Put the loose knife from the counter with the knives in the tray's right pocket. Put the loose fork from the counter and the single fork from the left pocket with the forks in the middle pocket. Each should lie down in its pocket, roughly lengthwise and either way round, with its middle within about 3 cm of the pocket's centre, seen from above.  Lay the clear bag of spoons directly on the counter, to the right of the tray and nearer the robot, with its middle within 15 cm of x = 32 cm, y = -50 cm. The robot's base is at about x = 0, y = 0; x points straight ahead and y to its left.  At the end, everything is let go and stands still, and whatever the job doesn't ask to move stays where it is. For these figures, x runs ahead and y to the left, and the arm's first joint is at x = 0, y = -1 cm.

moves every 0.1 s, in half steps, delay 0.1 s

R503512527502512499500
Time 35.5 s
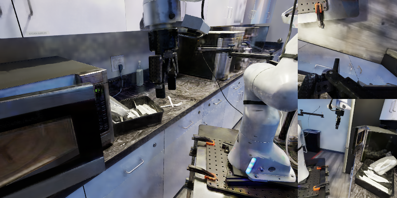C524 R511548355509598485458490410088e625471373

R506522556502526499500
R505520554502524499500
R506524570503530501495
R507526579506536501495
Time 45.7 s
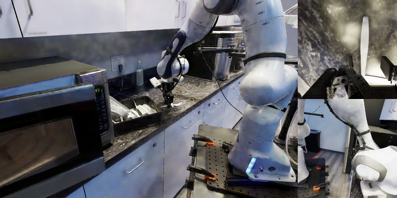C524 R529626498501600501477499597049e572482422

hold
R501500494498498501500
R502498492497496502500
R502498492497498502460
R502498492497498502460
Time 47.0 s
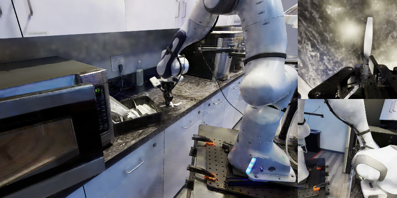C524 R529625498501600501476499597009e572482421

R504498488
R504498488
R504498488
R504498488
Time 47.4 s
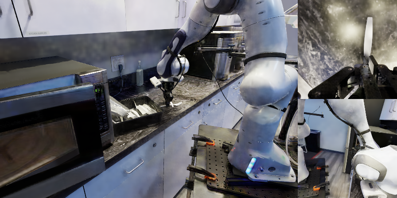C524 R529625498500600501475500597009e572481421

R502498492
R501498497
hold
hold
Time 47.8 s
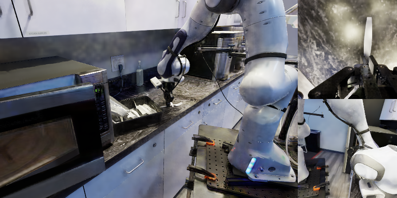C524 R530625496500600500475500597009e573481421

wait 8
R499468503
R499440503
R498404501
R500380500
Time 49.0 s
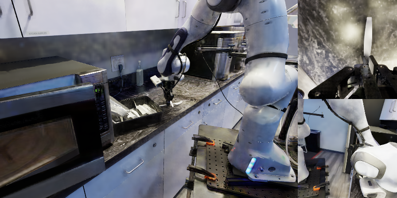C524 R529621496500600500476500597009e574479419

R491378489500494500492
R482388481502490499492
R472422473502474499492
R467450469503462501492
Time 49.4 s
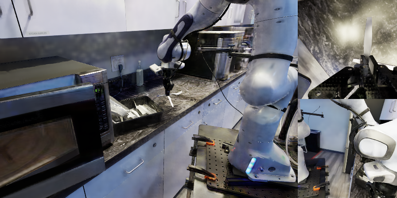C524 R527603495498600500473500596009e580474411

R465478468503452501492
R465492466503448501492
R462502461503446501492
R457504457504446502492
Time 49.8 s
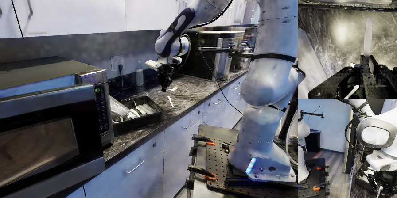C524 R521598491497600500452498588009e582472406

R451502456503446505492
R448502455504446507492
R446502459506446508492
R447502461506448508492
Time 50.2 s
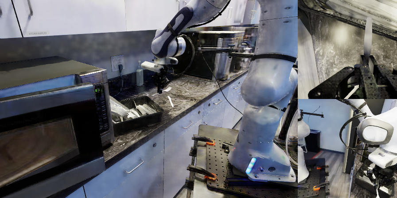C524 R514598485495600499429498571009e581472405

R446504462507448510492
R446504462508448509492
R446504462508446509492
R446504462508446509492
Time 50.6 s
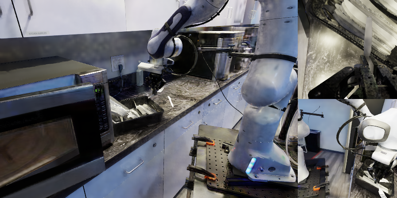C524 R506597478492600498413494549009e580471403

R446504462507448510492
R446504462507448510492
R444504463506448508492
R444506463506448508492
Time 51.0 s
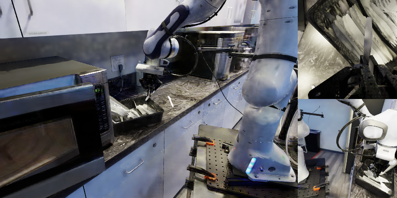C524 R499597472490599497403491523009e579471402

R441506465507448510492
R438506469507446510492
R438508472507446510492
R436510473506448508492
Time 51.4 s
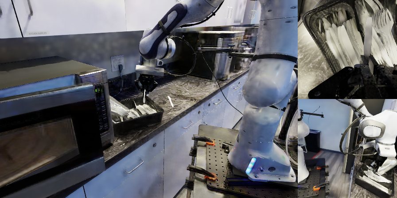C524 R492596465487599495401487495009e578471401

R437516477506448508492
R437524482506448508492
R441540484504458507492
R441554487504470507492
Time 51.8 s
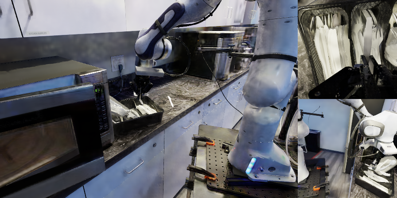C524 R486596459486599493406485469009e576472402

R448564494503482505492
R454568499503492505492
R462564504
R468548509
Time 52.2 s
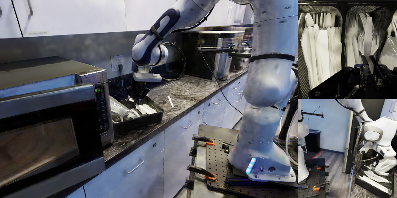C524 R481603456486599492410484460009e572474404

R471540510
R473534511
R473534511
R474534508
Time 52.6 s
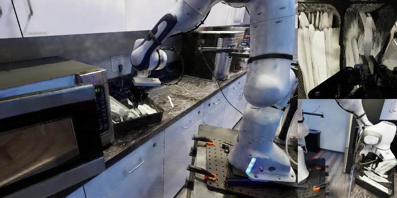C524 R480608456486599491410483460009e569476407

R474534508
R475534509
R475534509
R478528510
